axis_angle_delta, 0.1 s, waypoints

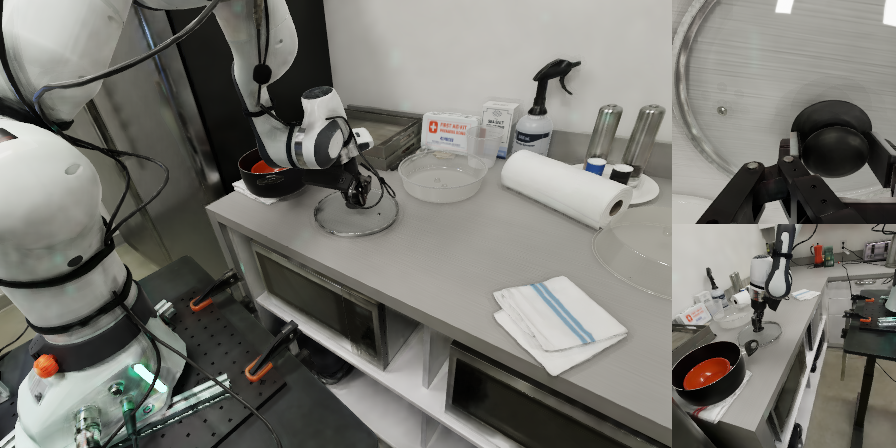R 634 160 47, 30 7 -95, -24 97 0, 47. Camera 36 -470 562, 52 64 -56, 71 -69 -12

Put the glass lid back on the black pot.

position: -0.1 0.0 5.2; rotation: 0.59 -0.09 -0.80 0.6; gripper: 0.8
